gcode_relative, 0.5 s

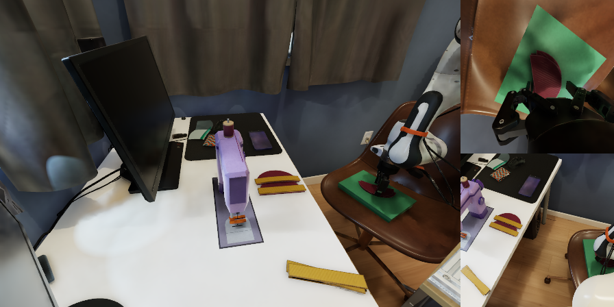R 381 -231 -213, 0 0 -100, -50 86 0, 89. Camera 98 691 460, 74 -39 -55, -48 -88 -2

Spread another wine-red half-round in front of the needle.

G91 G1 X0.0 Y1.0 Z-0.1 A0.2 B0.0 C2.0 S88.6
